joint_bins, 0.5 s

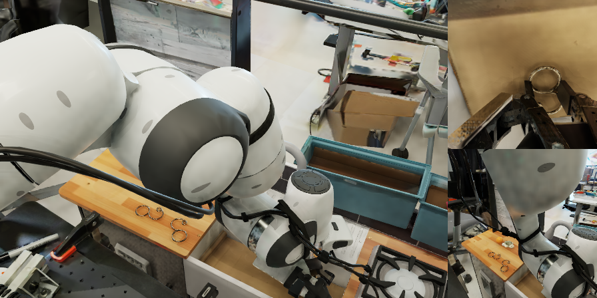R joints -15 75 -1 -86 -1 166 -14, 608 -176 30, 6 -4 -100, 1 100 -4, 34. Camera 80 -349 882, 61 45 -65, 60 -80 0

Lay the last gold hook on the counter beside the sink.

138 75 126 61 132 147 148 0
